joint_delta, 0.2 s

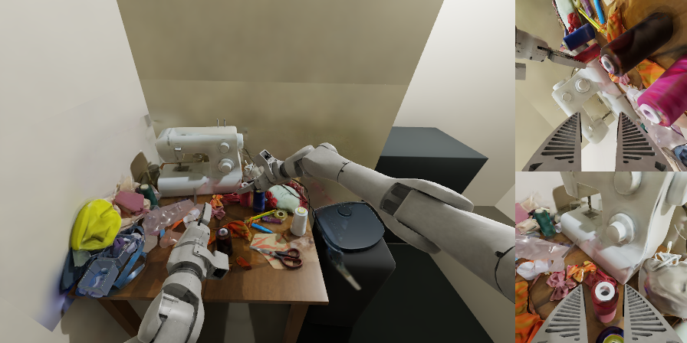R joints 8 -17 -62 -55 37 -33 30, 733 72 103, 42 62 -67, 83 -56 0, 66. L joints 48 55 65 -131 121 57 -64, 508 195 170, 96 12 -27, -29 56 -77, 65. Base. Camera 50 23 661, 82 -1 -57, 0 -100 2

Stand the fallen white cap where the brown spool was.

R499500498499498500500503 L492481485499449534497499 B500500500
